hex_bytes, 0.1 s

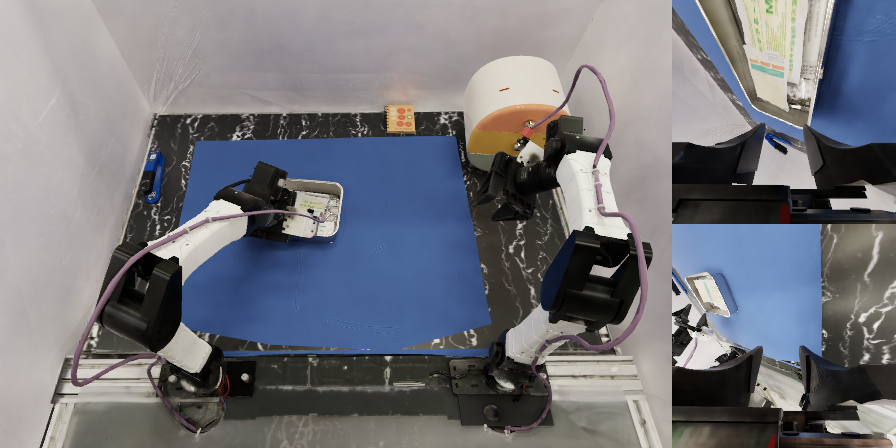R 308 782 494, -43 85 31, 84 50 -21, 60. L -191 851 532, 6 86 50, -19 50 -85, 59. Camera 944, -2 86 50, 100 2 0

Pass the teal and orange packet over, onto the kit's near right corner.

8008008008008008005947FA7FC7FE803809803587
